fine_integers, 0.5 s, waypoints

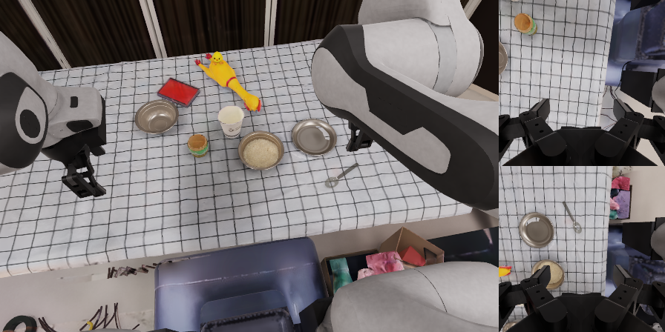R 337 -257 307, 2 -1 -100, -100 2 -2, 85. L 341 232 275, 1 -10 -100, -100 -7 0, 85. Camera -7 -3 819, 49 -9 -87, -17 -98 0
33710,-25660,30740,-21908,22432,-391,8492,34102,23219,27547,22460,-20971,1126,8499

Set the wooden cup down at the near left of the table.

33710,-25660,30740,-21908,22432,-391,8492,41972,17390,18558,22987,-15869,7361,8499
